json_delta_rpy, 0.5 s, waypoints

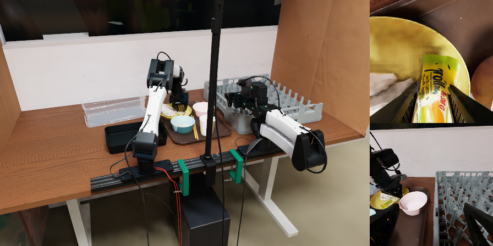R 243 -234 179, 100 7 -7, 6 -100 -1, 91. L 455 -40 26, 15 -26 -95, -40 -90 18, 38. Camera -823 367 688, 83 -27 -49, -31 -95 0

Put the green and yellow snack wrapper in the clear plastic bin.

{"right": {"position": {"x": 0.0, "y": 0.0, "z": 0.1}}, "left": {"position": {"x": -2.0, "y": 5.0, "z": 44.0}, "rotation": {"roll": 0.6, "pitch": 0.3, "yaw": -0.6}, "grip": 0.30}}
